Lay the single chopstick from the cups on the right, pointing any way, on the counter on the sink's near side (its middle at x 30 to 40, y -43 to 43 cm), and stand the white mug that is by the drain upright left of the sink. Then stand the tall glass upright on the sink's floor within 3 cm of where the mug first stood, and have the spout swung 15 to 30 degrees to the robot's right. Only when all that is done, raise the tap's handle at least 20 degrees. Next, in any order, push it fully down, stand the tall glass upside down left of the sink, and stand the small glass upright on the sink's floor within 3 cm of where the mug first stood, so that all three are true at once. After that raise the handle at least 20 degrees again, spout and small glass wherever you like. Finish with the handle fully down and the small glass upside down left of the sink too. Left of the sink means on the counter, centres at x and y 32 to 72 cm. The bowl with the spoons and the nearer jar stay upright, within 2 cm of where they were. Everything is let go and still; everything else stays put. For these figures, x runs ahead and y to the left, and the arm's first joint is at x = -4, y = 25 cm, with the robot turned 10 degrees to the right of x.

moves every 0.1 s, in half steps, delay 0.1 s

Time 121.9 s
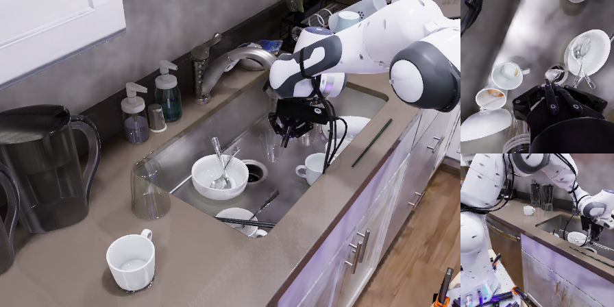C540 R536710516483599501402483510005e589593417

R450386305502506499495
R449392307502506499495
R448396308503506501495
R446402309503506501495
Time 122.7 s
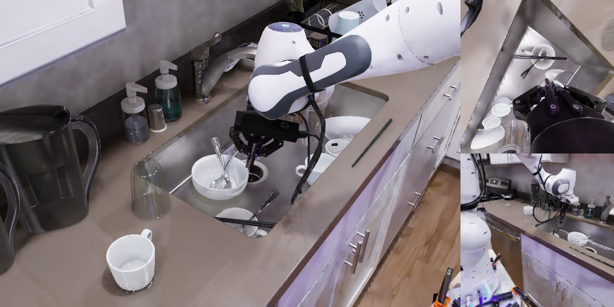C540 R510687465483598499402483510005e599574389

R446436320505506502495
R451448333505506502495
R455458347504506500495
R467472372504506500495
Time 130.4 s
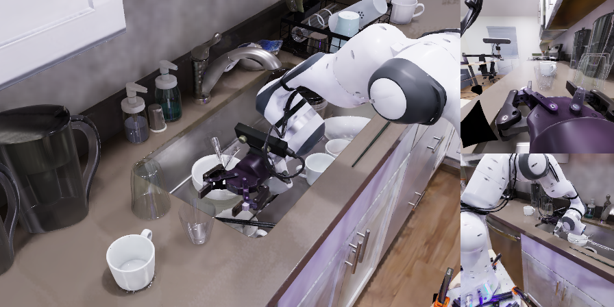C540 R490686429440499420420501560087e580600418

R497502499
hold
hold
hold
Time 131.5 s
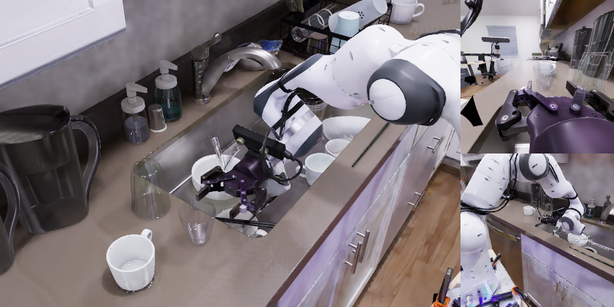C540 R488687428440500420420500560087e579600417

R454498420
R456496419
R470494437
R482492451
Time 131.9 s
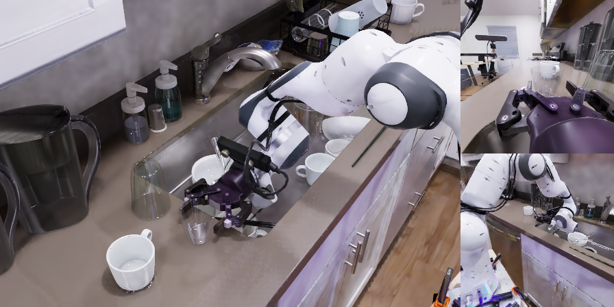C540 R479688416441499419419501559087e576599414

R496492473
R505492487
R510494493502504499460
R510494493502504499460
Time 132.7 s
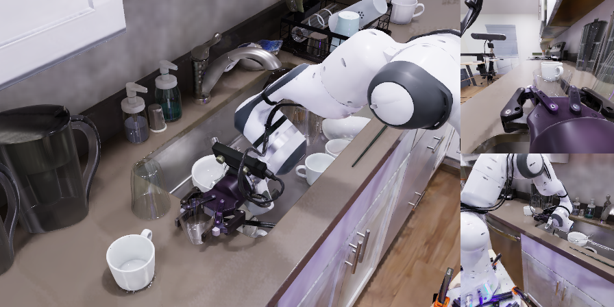C540 R478687413440500420420501560065e576598412

R502494499500500500460
R500494500
R499496503
hold
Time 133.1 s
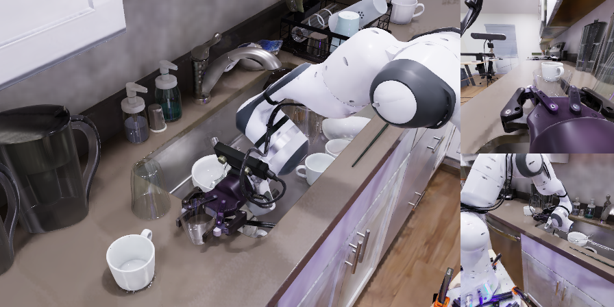C540 R479687412440500420420500560065e577597411

hold
R500480504
R503460507
R501434506508498512490
R499414507517498523490
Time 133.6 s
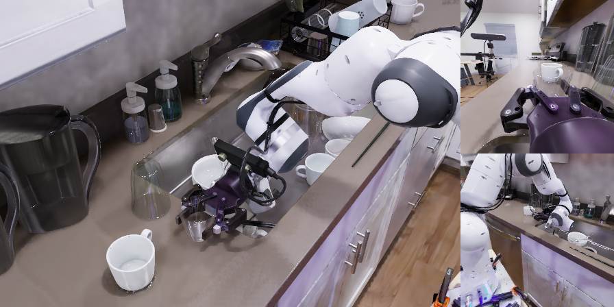C540 R478684413439501421421498561065e578595410

R498420505535498547490
R500436504550498569490
R502462504561498584490
R503482505566498593490
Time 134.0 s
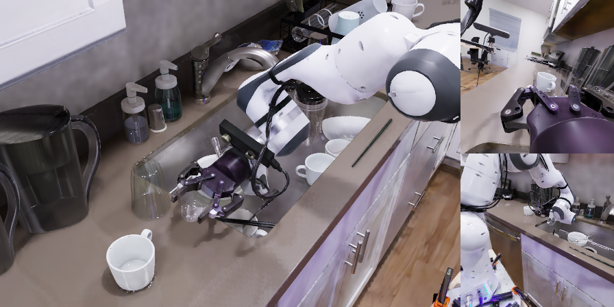C540 R477672415439501421426462556065e581591408

R503496505569498596490
R502500508570498598490
R500500509571498599490
R498500510571498599490
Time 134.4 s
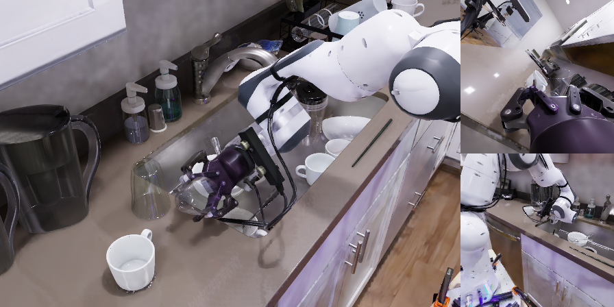C540 R477672416439501421457415532065e582590407

R498504510571496599490
R498506510573496598490
R498510510573496598490
R498512510574496600490
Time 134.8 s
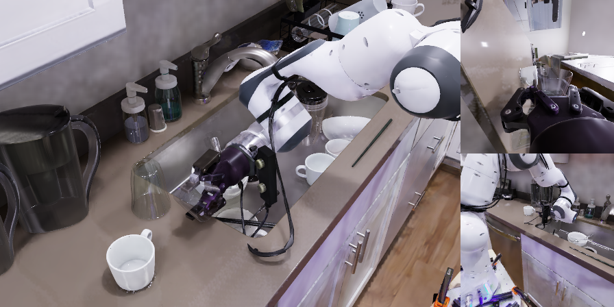C540 R477671416439501421498400501065e582590408

R500518509574496600490
R500522509575496599490
R502526508575496599490
R503530505575496599490
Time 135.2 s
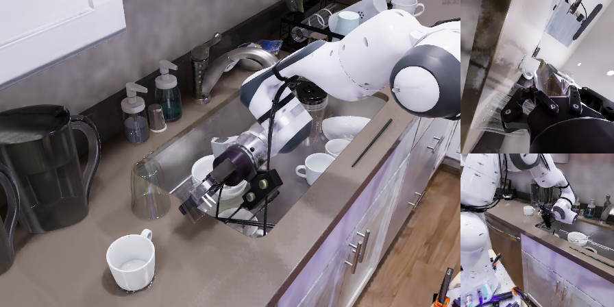C540 R477672417438500421545418465065e582591409

R505534502573496594490
R506536499568496588490
R507538497558494577490
R509540496551494567490
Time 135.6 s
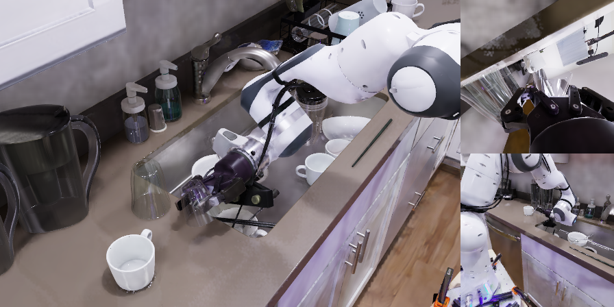C540 R478675417438500421573464442065e582592410

R508544494539496550490
R508546494529496539490
R506546495518496525490
R505544497511496515490
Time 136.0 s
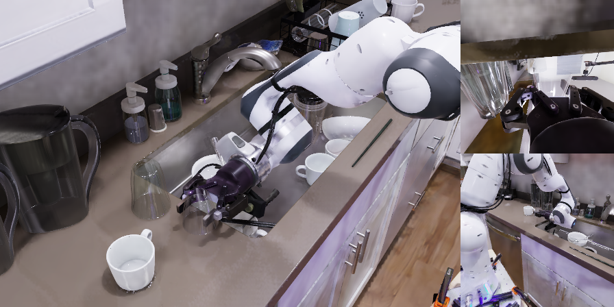C540 R479680415438500421579495438065e581594412

R503540501506496508490
R503534501504496505490
R501528502503494505490
R501526502503494505490
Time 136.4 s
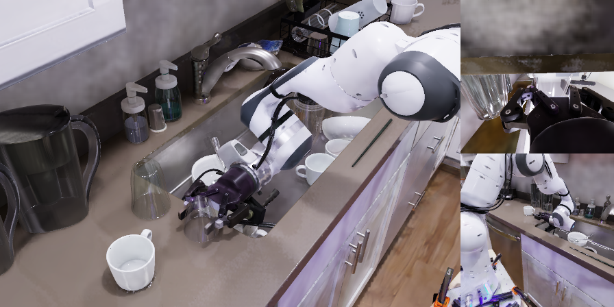C540 R480684415438500422578497438065e580595413

R499520503503494505490
R498516505503494505490
R498512505503494505490
R498510505503494505490
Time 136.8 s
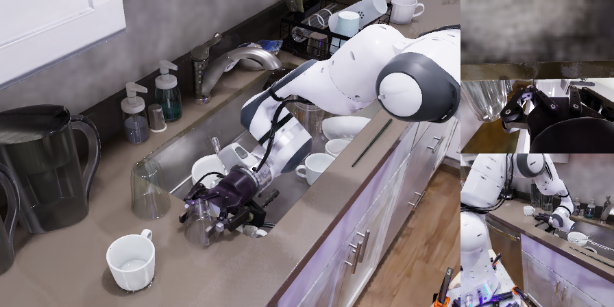C540 R480685415438500421579497438065e579596414

R498510505503494505490
R498510505503494505490
R496510506
R496508506
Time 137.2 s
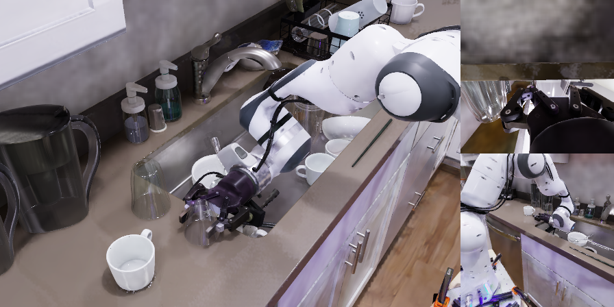C540 R480686415439500420580499439065e579597415

R497506504
hold
hold
R503500496
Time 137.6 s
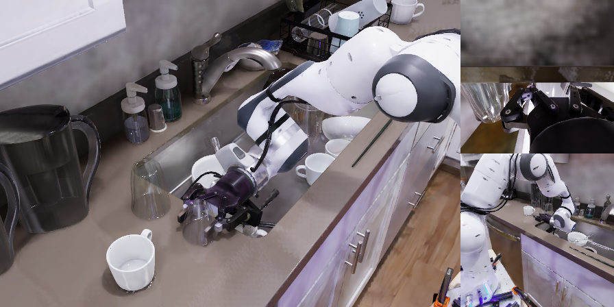C540 R479687416440500420580500440065e579599416

R503500496
R504500498
R504500498
R504500498
R504500498
R504500498
hold
R504500498499500498522
R502500499499502498522
R502500499499502498522
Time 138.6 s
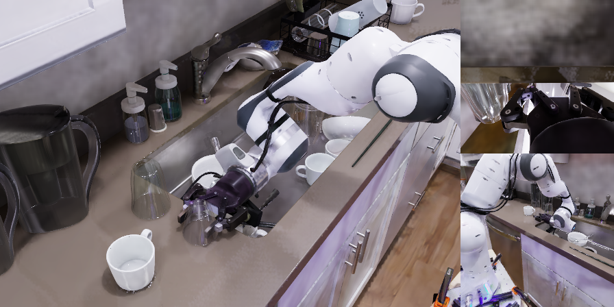C540 R479687416440499420580500440072e579599416

R502500499499502498515
R502500499501502497506
hold
hold
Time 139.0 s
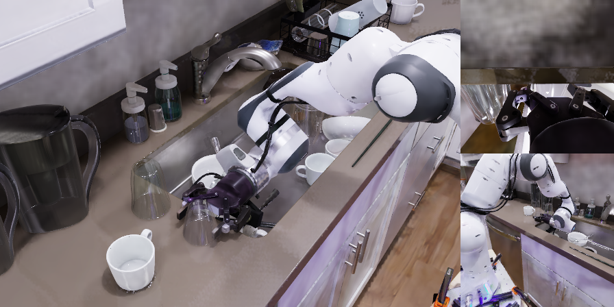C540 R480687415440499420580500440087e579599416

hold
R497496499
R497496499
R497496499
hold
R506500513
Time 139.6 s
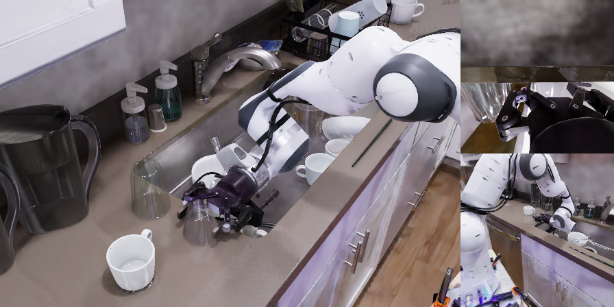C540 R480687415440500420580500440087e579598416

R517502527
R536496554
R554488574
R566468584
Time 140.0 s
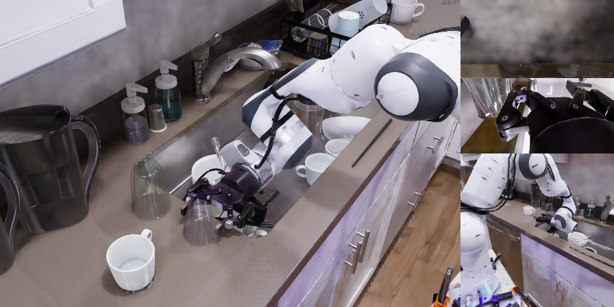C540 R483687421438502421579500438087e581597416

R571452590496496502500
R558442577496494502500
R545438558496494502500
R528448536498492501500
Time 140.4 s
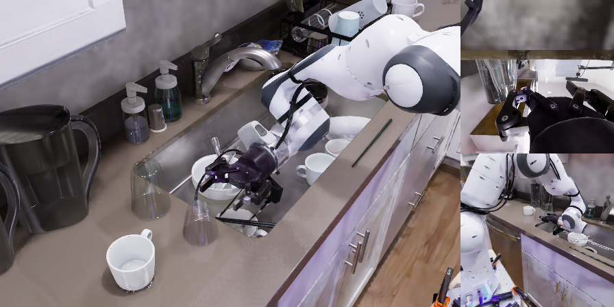C540 R492679433437501422578500437087e586596418

R518460520498492501500
R511476510498492501500
R510490507498492501500
R509498505497492499500
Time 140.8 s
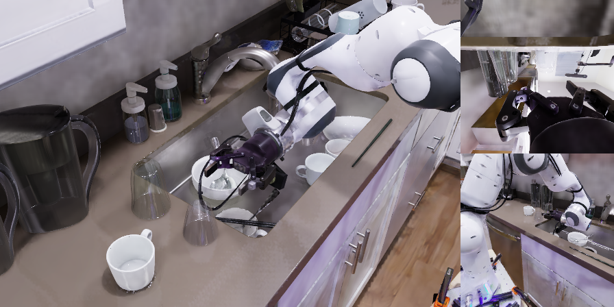C540 R494674435438501422578501438087e588594418

R509500505497494499500
R507500506497494499500
R507500506498494501500
R506500508498494501500
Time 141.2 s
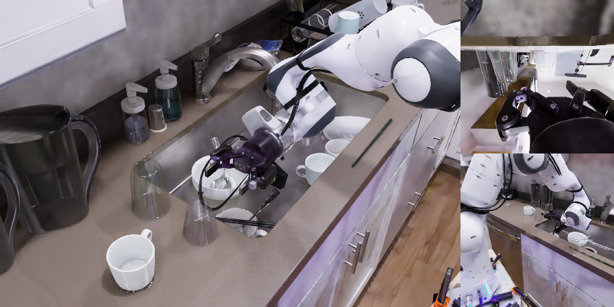C540 R494674435438501421579500438087e588594418

R503500507
R499504507
R497506504
R496506500
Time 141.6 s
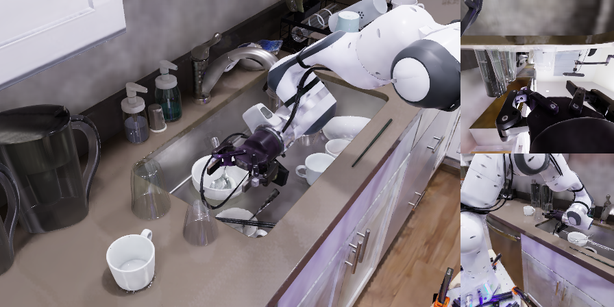C540 R495674436440501420580500440087e588594418

R496504497
hold
hold
R500496500
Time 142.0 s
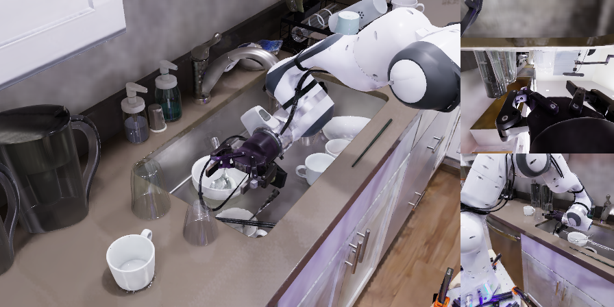C540 R495675435440500420580499440087e588596419

hold
hold
hold
hold
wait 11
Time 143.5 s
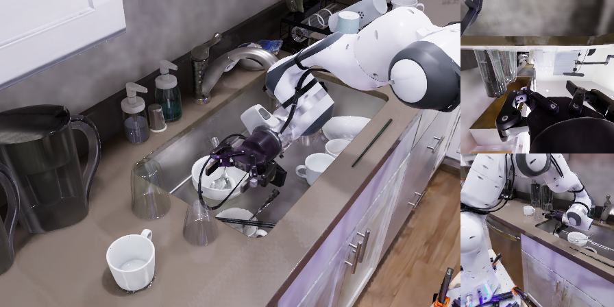C540 R494674436440500420580500440087e588595419

hold
hold
hold
hold
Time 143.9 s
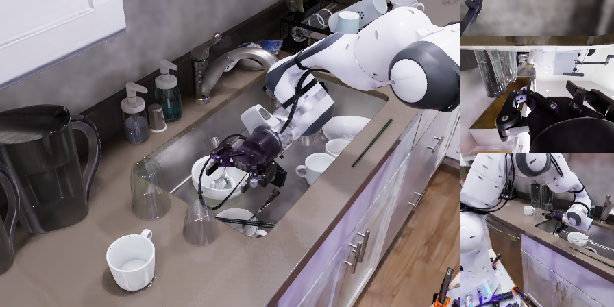C540 R495674436440500420580500440087e588595419

done
